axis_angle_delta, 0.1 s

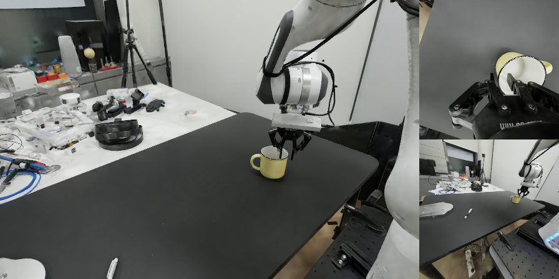R 416 -324 78, 0 0 -100, 85 53 0, 34. Camera 27 419 559, 63 -62 -47, -70 -72 0

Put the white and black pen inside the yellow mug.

position: -0.3 0.7 1.8; rotation: 0.45 0.86 0.24 0.3; gripper: 3.4
